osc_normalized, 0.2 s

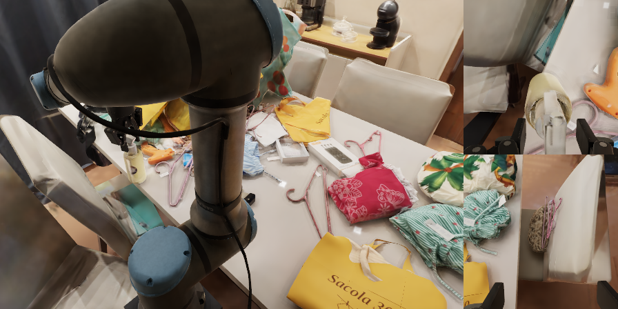R 369 -352 419, 47 2 -88, 1 -100 -2, 88. L 174 722 148, 0 0 -100, 92 38 0, 51. Camera -119 -4 707, 55 54 -64, 70 -71 1

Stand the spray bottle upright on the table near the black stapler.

[0.000, 0.000, 0.000, 0.000, 0.000, 0.000, -1.00, 0.000, -0.001, -0.049, 0.000, 0.000, 0.000, -0.17]
